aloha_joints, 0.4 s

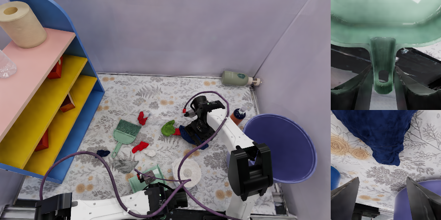R joints 16 115 89 -64 -1 -19, 333 -223 67, -2 0 -100, 57 -82 -1, 69. L joints -78 105 75 -61 -3 -107, 49 -33 62, 5 3 -100, 48 -88 0, 26. Camera 48 -37 864, 49 0 -87, 2 -100 2
[-1.355, 1.835, 1.316, -1.057, -0.057, -1.861, 0.31, 0.275, 2.014, 1.555, -1.122, -0.010, -0.331, 0.81]

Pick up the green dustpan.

[-1.355, 1.869, 1.240, -0.944, -0.055, -1.860, 0.00, 0.275, 2.074, 1.473, -0.972, -0.011, -0.323, 0.82]
